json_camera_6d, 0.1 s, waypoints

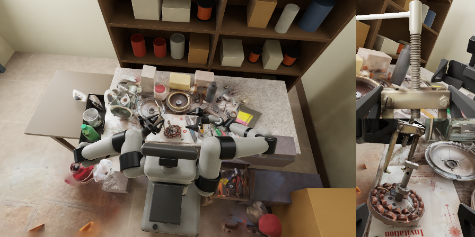R 59 11 1168, -95 6 30, 10 -87 48, 89. L -108 -1 1154, 75 -66 4, 50 52 -69, 64. Camera 1178, 2 -48 -88
{"right": {"position": [0.059, 0.011, 1.168], "rotation": [-0.291, -0.483, -0.826, 0.097, -0.874, 0.476], "gripper": 0.089}, "left": {"position": [-0.108, -0.001, 1.154], "rotation": [-0.437, -0.539, -0.720, 0.498, 0.521, -0.693], "gripper": 0.064}}

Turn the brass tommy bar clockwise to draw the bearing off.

{"right": {"position": [0.058, 0.011, 1.168], "rotation": [-0.295, -0.480, -0.826, 0.096, -0.875, 0.474], "gripper": 0.090}, "left": {"position": [-0.131, -0.005, 1.143], "rotation": [-0.274, -0.600, -0.752, 0.482, 0.591, -0.647], "gripper": 0.023}}
